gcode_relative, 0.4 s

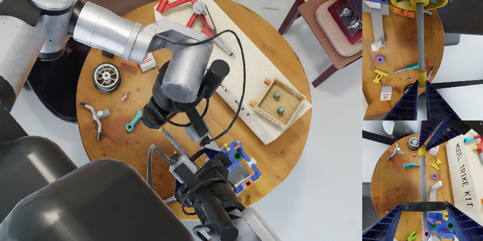R 237 8 226, 14 65 -75, 98 0 19, 80. L 240 131 234, -34 -4 -94, -94 0 34, 15. Camera 166 -33 1312, 11 12 -99, 74 -67 0

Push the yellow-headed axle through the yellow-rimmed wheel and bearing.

T1 G91 G1 X0.4 Y3.3 Z0.6 A0.0 B0.0 C0.0 S39.9
T2 G91 G1 X0.0 Y0.0 Z0.0 A0.0 B0.0 C0.0 S0.0
